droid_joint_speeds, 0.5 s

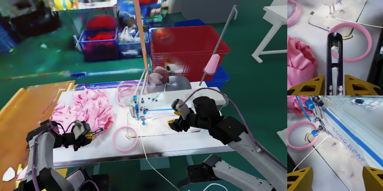R joints 30 49 52 -42 -15 -12, 212 -139 339, 52 60 -61, 75 -66 0, 55. L joints 31 66 47 -76 52 97, 196 274 257, 36 -71 -61, -90 -44 -2, 18. Camera -91 11 907, 62 -3 -78, -8 -100 -3

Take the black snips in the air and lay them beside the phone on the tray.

[-0.31, 0.11, 0.29, -0.35, 0.07, -0.01, 0.40, 0.36, 0.18, 0.10, -0.05, -0.03, 0.16, 1.00]
